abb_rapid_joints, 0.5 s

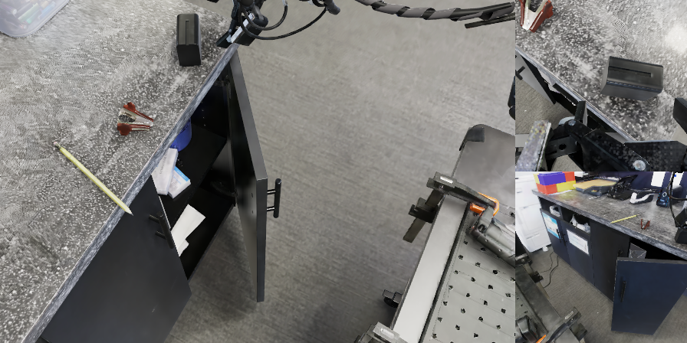R joints -3 56 -19 -78 73 140 69, 798 -176 83, 52 31 -79, 65 -74 15, 84. Camera 405 378 798, 24 -42 -88, -87 -49 0
MoveAbsJ [-2.9,55.6,-19.2,-77.9,72.8,139.8,68.6], vmax, fine, tool0;
g_MoveTo 84.0;

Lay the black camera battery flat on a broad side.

MoveAbsJ [-8.7,60.9,-15.3,-70.6,78.3,136.8,73.8], vmax, fine, tool0;
